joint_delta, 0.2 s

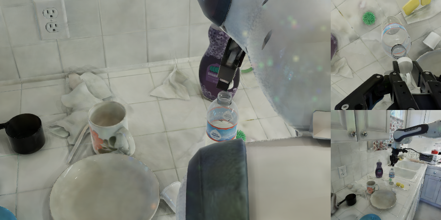R joints -10 21 -11 -84 16 106 -77, 657 -183 236, 11 17 -98, -80 60 2, 25. Camera 34 114 800, 70 -20 -68, -29 -96 -1

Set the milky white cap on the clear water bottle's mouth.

R503499500470502535495476
